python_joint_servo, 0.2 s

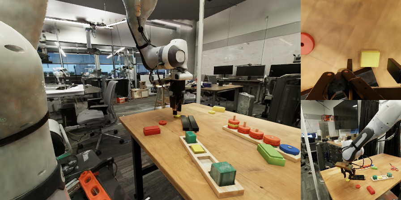R joints 9 16 0 -123 0 140 81, 568 84 33, 1 1 -100, 95 30 1, 56. Camera 63 -300 237, 63 75 -21, 76 -65 -3
arm.servo_j([0.149, 0.280, -0.003, -2.142, 0.003, 2.439, 1.409])
arm.gripper.move(0.056)

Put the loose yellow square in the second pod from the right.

arm.servo_j([0.158, 0.309, -0.009, -2.122, -0.006, 2.441, 1.444])
arm.gripper.move(0.057)
